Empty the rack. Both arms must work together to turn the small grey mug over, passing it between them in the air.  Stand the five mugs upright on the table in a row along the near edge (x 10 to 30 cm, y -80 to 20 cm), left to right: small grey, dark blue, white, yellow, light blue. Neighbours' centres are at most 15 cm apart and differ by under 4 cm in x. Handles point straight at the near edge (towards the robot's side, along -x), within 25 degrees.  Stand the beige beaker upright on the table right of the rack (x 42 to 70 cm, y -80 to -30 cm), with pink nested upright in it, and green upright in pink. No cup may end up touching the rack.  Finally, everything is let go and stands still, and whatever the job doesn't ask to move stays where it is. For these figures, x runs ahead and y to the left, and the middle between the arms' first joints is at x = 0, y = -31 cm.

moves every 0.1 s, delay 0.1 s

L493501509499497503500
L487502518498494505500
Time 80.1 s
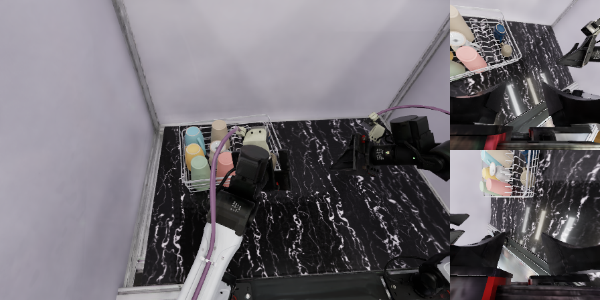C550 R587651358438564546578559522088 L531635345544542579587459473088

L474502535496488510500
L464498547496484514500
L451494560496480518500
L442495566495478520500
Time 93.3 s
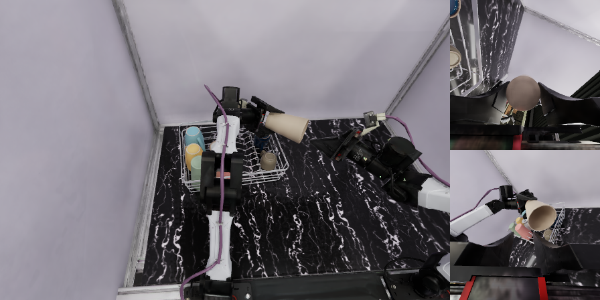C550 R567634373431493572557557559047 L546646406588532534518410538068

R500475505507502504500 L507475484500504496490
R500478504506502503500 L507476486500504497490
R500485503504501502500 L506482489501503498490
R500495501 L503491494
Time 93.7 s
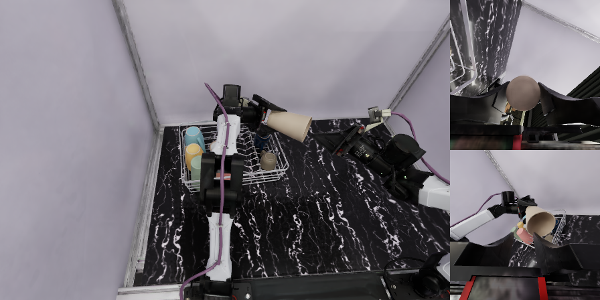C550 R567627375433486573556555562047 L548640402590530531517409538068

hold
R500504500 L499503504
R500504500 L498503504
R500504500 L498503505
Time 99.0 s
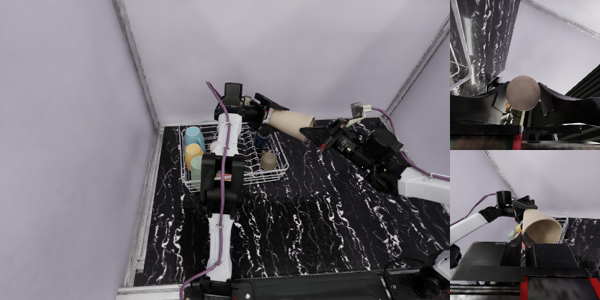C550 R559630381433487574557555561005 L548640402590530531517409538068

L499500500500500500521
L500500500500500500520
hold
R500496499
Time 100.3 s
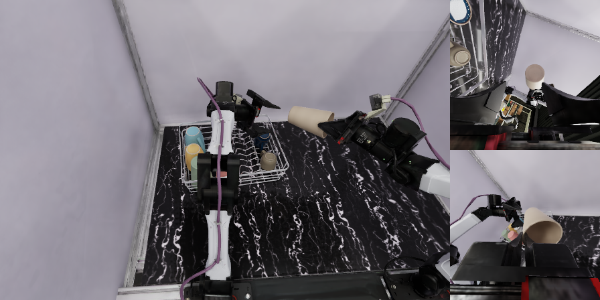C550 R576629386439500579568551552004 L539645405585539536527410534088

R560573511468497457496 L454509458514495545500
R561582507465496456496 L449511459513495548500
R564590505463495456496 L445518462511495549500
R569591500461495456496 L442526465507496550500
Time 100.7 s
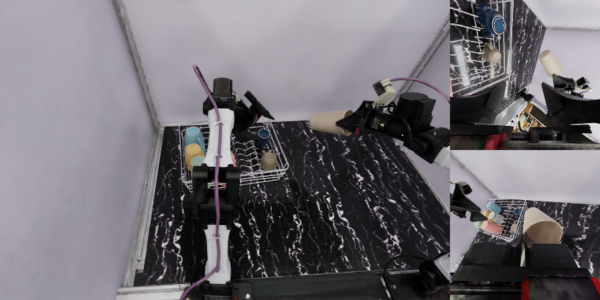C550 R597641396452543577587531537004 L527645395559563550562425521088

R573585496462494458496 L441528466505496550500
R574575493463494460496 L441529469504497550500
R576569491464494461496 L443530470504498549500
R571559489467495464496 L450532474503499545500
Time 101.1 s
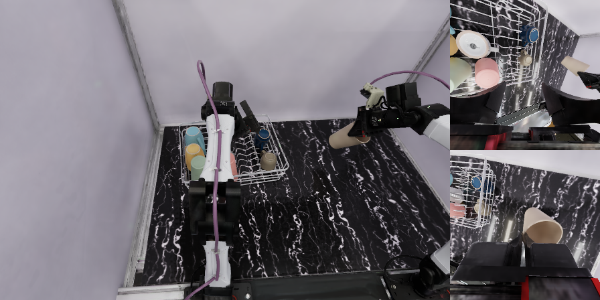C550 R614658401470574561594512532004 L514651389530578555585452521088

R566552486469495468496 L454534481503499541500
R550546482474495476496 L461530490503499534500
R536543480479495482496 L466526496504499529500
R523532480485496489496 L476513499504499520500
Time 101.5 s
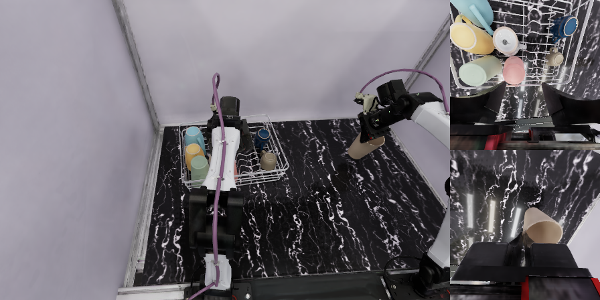C550 R631671403492591541594493533004 L503664383500584554597487520088

R514522482489497493496 L484502499505499513500
R510518484490498495496 L489493499505499508500
R509518484490498496496 L493493497504499505500
R508518484490498497496 L494495494502499504500
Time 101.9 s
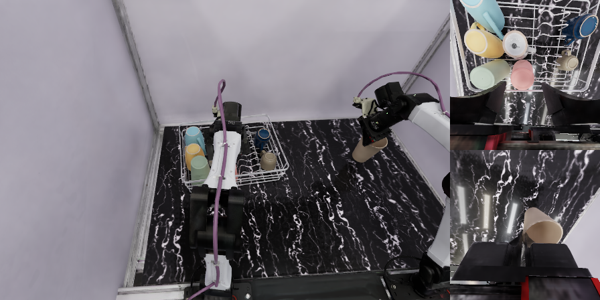C550 R632672402495592540593490535004 L500666384493583556598495519088

R508518484490498497496 L495497493501499504500
R507517485491499498496 L496497494501499503500
R506515488493500498496 L498498496
R504511492495500499496 L499500498
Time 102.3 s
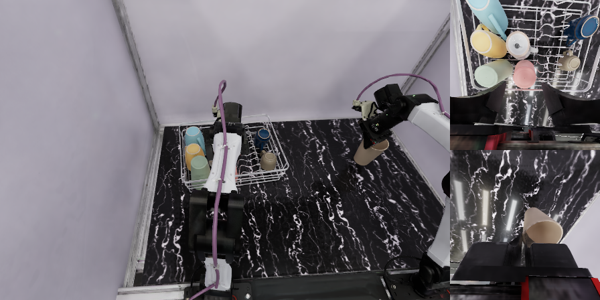C550 R634675400496594535592490537004 L499665383491581557598497520088

R501504497
hold
R499498502
R499497502
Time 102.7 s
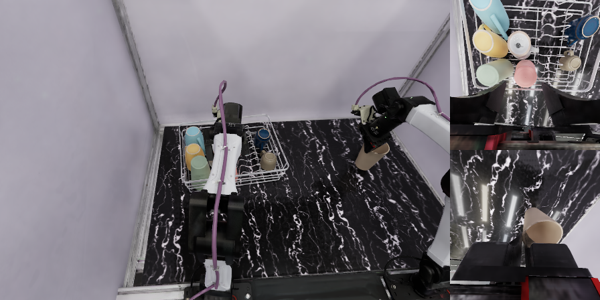C550 R635677398497595531592491537004 L499665382490581558598498520088

R499497502
R499497502
R499497502
R499497502
R499497502
R499497502
R499497502
R499498502
R499498501
R499498501
R499498501
R499498501
R499501501 L501506502
R499504501500499501496 L502511503
R499508501500498501496 L502519506
R499512500499497501496 L502525508
R499516498498497501496 L502527510
R499518497497496501496 L502528511
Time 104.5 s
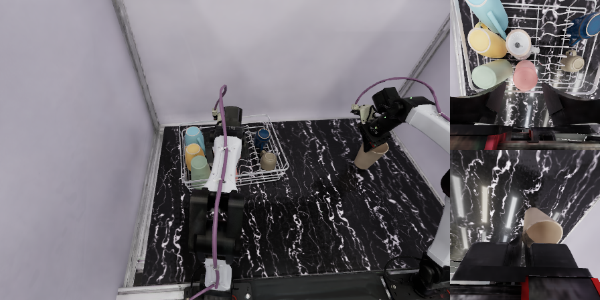C550 R634678399496595532592491538004 L499670383490582557598498520088

R499518497497496501496 L501523511
R499517498497496501496 L501519512
R500517497497497501496 L501515510
R500517497496497501496 L500513509
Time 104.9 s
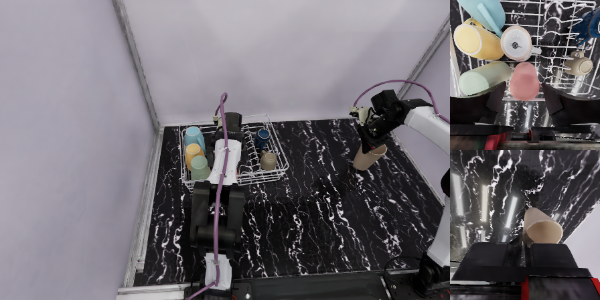C550 R634680399495595532591491540004 L499676385490582557598498520088

R500516496496498501496 L500510506
R500515497496498501496 L500507504
R500514496496498501496 L500505503
R500514496496499501496 L500504502
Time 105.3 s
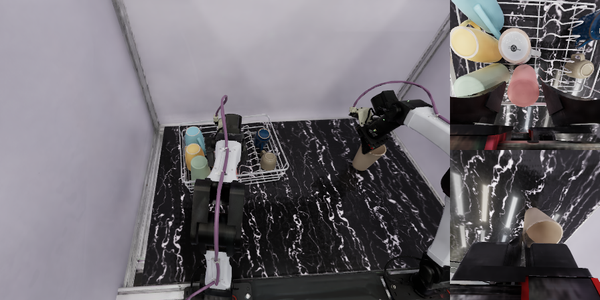C550 R634681399494595532591492541004 L499678386490581558598498520088

R500514496497499500496 L499504501
R500513496497499500496 L499505501
R500513496497499500496 L499504500
R500509497497499500496 L499503500
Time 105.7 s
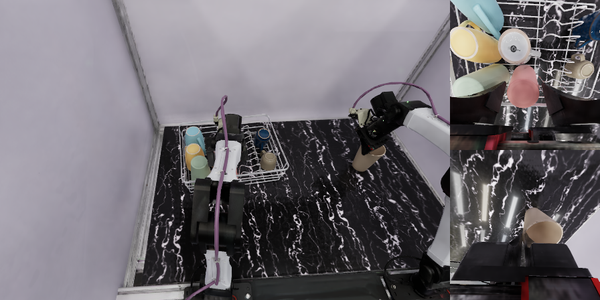C550 R634682399494595531591492541005 L499679387490581558598498520088

R500509497
R501509497
R501509497
R501509497497500500540 L500500500500500500460
R501509497497500500540 L500500500500500500460
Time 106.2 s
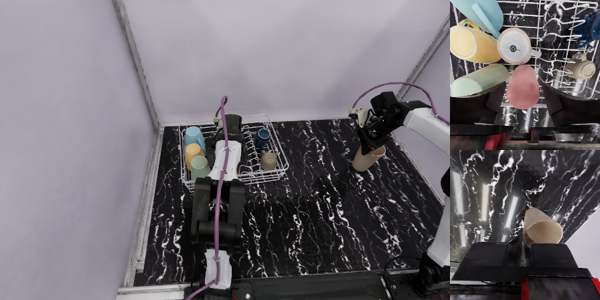C550 R634682399494595531590492542008 L499679387490581557598498520078

R501508497497500500537 L500500500500500500460
R500500499499500500505 L500500500500500500460
R499491501 L500500500500500500460
R499489501 L500499500500500500460
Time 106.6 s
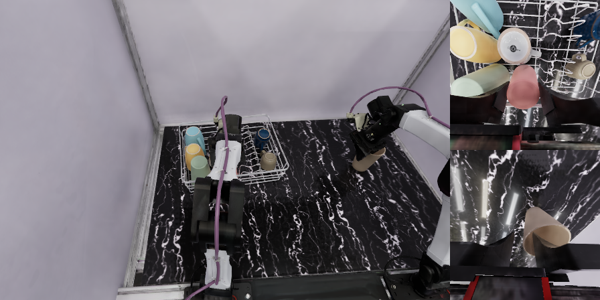C550 R635687398494596527590494542045 L499679387490581557598498520068

R499490501
R499490501
R498479501 L501489500
R497469500 L501479500
R497449501 L499458499
R498438499502500499500 L496440498499500501490
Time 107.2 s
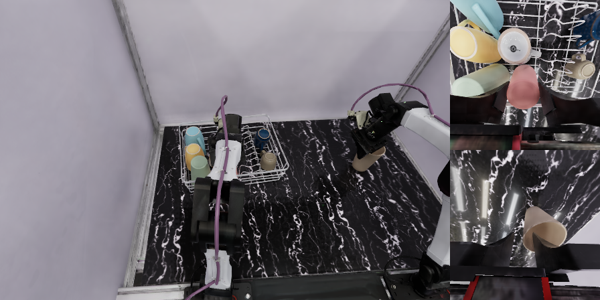C550 R634680399494596529590493542045 L499677387490581557598498520068

R483445490499503510500 L507425502502500494490
R468463479495507522500 L520420505504499487490
R454483470489509532500 L535428506505498476490
R446482468488511539500 L545438506504496467490
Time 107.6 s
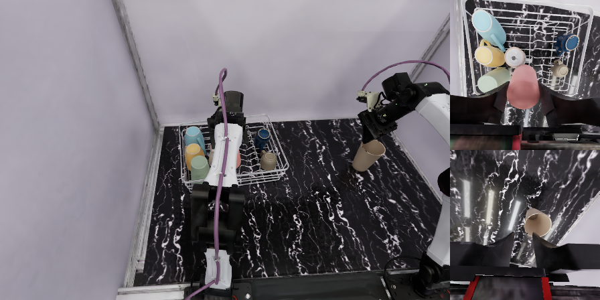C550 R630665400485593533592500540045 L502655391494577563598491519068

R443470473491513543500 L551454499502496461490
R442461477492514545500 L555462495501497457490
R443454483493514546500 L558469490502499455490
R443451489493513546500 L560467488505500453490
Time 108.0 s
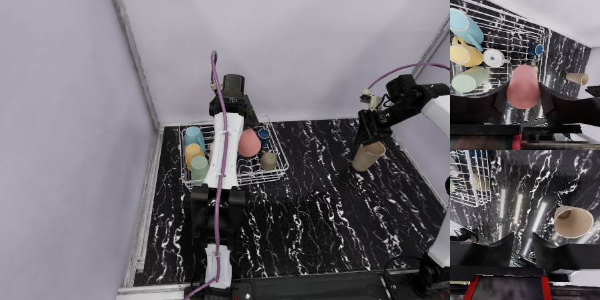C550 R614657391452584528587541526045 L515644393519573566587456523068

R444449493491512546500 L560464487509501452490
R446446495490511547500 L561453487514501451490
R449440496489509547500 L559444489518501451490
R451434496488507547500 L558440490520502450490
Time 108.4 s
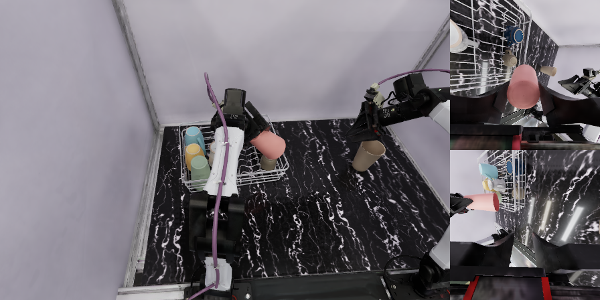C550 R601646388427562529567574509045 L530645388544560567562426526068

R455427497488504546500 L552441490518502451490
R458424497488501545500 L547441490516502453490
R466428496489498540500 L538443490512502457490
R473432495490496535500 L532444488509502461490
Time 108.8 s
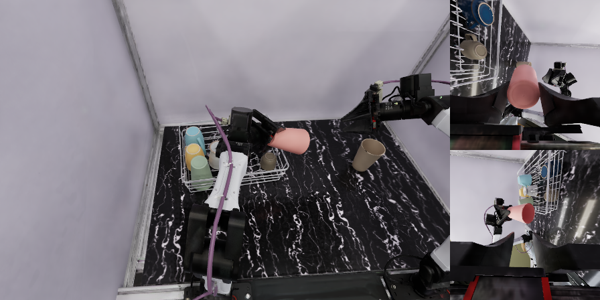C550 R592632389412537530537593496045 L542643385559538571533408522068

R473450493494496524500 L524446488508502467490
R470467491497496516500 L518450488506502472490
R475480490500497509500 L511454489507502480490
R482487491501497505500 L506459491507501487490
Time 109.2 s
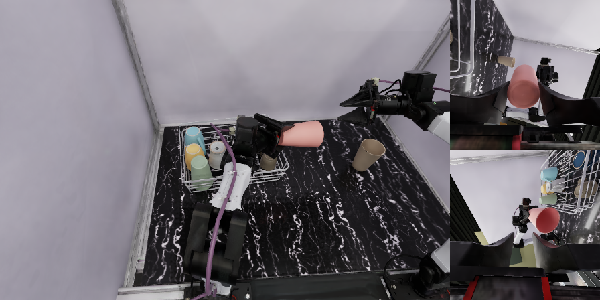C550 R583620388405517526515598488045 L549638384567520571505403523068

R493490496502499503500 L504464491508501491490
R498492498502500502500 L503468491508502494490
R499493498503500502500 L503471492508502495490
R499493498503500502500 L502474492507502496490
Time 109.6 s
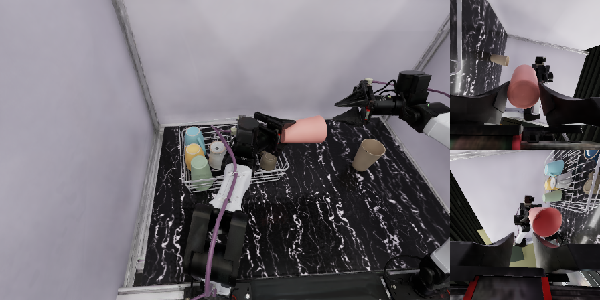C550 R581619387404516524514598487045 L549635384568517572501402522068

R499495498503500501500 L502476492506502496490
R499497498 L502482494505501498490
L502491497
R499502499
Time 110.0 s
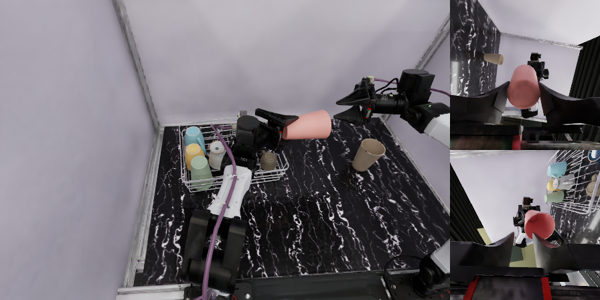C550 R581616387404514525512599491045 L550628381569509572498401515068

R499503500 L500504502
R499503500 L499504503
L499504503
L499504503
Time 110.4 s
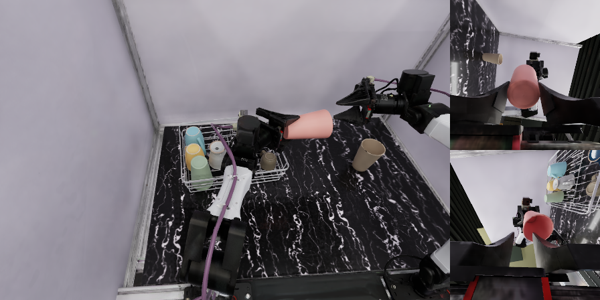C550 R581617387404514525512599490045 L550628381569509572498401515068

L499504503
L499504503
L499504503
L499504502
L499504502
L499504502
L500504502
L500503502
L500501502
L499500501
L499498500
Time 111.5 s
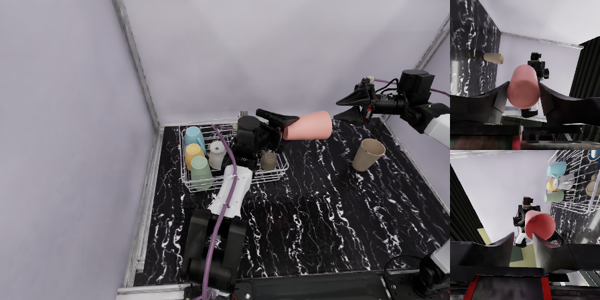C550 R581617387404514525512599490045 L550629382569511571498401517068

L500497500
L500497500
R496502499500500500518 L500498500
R491505498500500500518 L500498500
R485507497500500501514 L500498500
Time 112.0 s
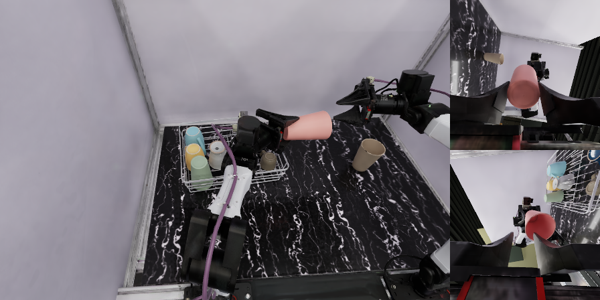C550 R580617387404515525512599489061 L550629382569511571498401517068

R479508495 L500498500
R478504496500500501500 L500498500
R480498497 L500498500
R485495499 L500498500
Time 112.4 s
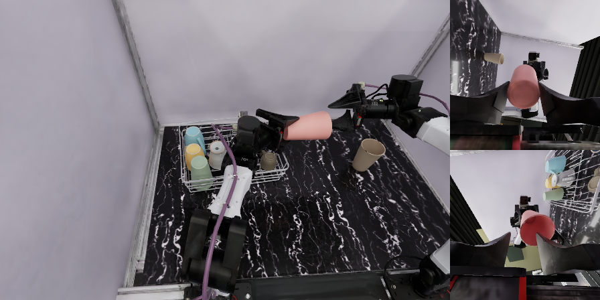C550 R574621384404516523513598488062 L550629382569511571498401517068

R488496501 L500498500
R493497502 L500498500
R496497503 L500498500
R499497503 L500498500
